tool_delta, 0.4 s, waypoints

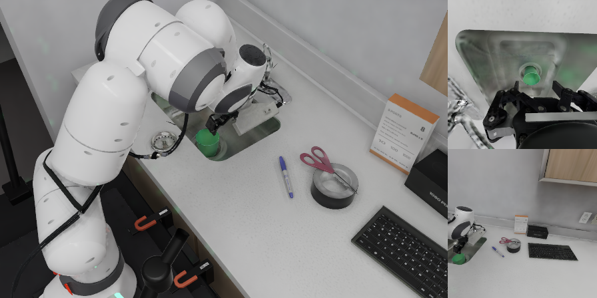R -5 970 939, -20 95 24, -78 -1 -62, 87. Camera 968, -1 75 66, 100 1 0

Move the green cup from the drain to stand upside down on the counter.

R496503597501506500499
